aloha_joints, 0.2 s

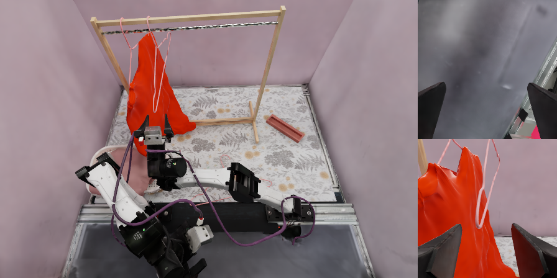R joints 82 141 127 81 63 -60, 237 213 393, 90 6 43, 9 -99 -4, 57. L joints -138 68 64 -59 -23 -75, -179 97 189, -3 -58 -82, -84 -43 34, 93. Camera -190 25 961, 51 2 -86, 0 -100 -2
[-2.415, 1.181, 1.122, -1.037, -0.409, -1.303, 1.00, 1.430, 2.467, 2.212, 1.407, 1.096, -1.052, 0.61]

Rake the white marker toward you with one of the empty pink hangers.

[-2.415, 1.181, 1.122, -1.037, -0.409, -1.303, 1.00, 1.378, 2.552, 2.384, 1.289, 1.069, -1.083, 0.60]
